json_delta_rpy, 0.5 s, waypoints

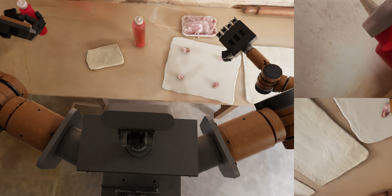R 491 -429 131, 13 -38 -92, -99 -1 -14, 60, tips -95 -71 151, -110 -133 154, -87 -153 151, -38 -90 42, -19 -109 35. L 574 596 201, 99 -1 -15, -1 -100 0, 35, tips -93 73 150, -113 133 142, -74 134 142, -37 91 43, -19 109 34. Camera -147 -21 1189, 30 1 -95, 5 -100 1

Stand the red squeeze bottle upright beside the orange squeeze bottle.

{"right": {"position": {"x": -0.2, "y": 0.1, "z": 0.0}, "thumb": {"thumb_x": 0.1, "thumb_y": -0.3, "thumb_z": -0.3}, "index": {"index_x": -0.3, "index_y": -0.4, "index_z": 0.0}, "middle": {"middle_x": -0.1, "middle_y": -0.1, "middle_z": 0.0}, "ring": {"ring_x": 0.0, "ring_y": -0.2, "ring_z": 0.5}, "little": {"little_x": 0.0, "little_y": -0.1, "little_z": 0.4}}, "left": {"position": {"x": -49.0, "y": -180.6, "z": 0.1}, "rotation": {"roll": -0.5, "pitch": 0.0, "yaw": -8.1}, "grip": 0.22, "thumb": {"thumb_x": -0.1, "thumb_y": 0.1, "thumb_z": -0.1}, "index": {"index_x": 0.4, "index_y": -0.4, "index_z": 0.3}, "middle": {"middle_x": -0.2, "middle_y": 0.2, "middle_z": 0.0}, "ring": {"ring_x": 0.0, "ring_y": 0.1, "ring_z": 0.2}, "little": {"little_x": 0.1, "little_y": 0.0, "little_z": 0.4}}}
